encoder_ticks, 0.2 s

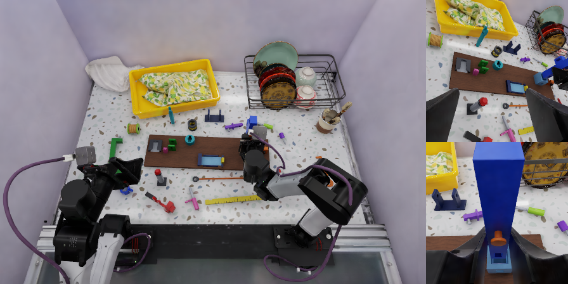R joints 47 91 24 61 50 6, 338 -131 129, 100 -6 -7, -6 -100 -2, 24. L joints -4 8 38 -41 7 -27, 169 255 257, 96 -19 -19, -8 -88 47, 85. Camera -159 8 966, 49 -1 -87, 0 -100 1
2581,3084,2321,2744,2616,2111,24,2004,2140,2482,1582,2130,1741,85

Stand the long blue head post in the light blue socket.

2579,3081,2314,2736,2609,2113,8,2004,2140,2482,1582,2130,1741,85
